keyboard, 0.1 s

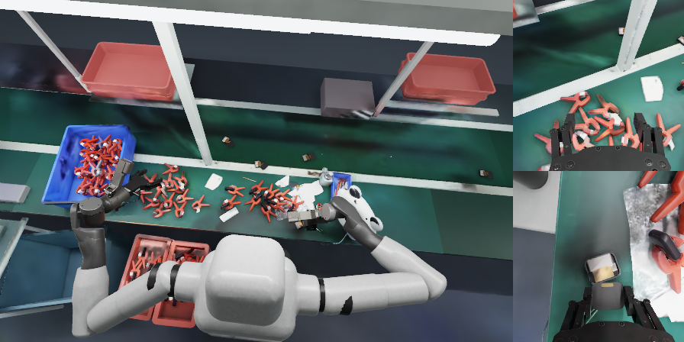R 244 1090 228, -20 98 6, -9 -8 99, 38. L -406 912 376, 39 58 72, 88 -1 -47, 72. Camera 1130, 2 92 40, 100 -2 0

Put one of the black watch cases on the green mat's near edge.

R> d1 f3 i1 l4 x11
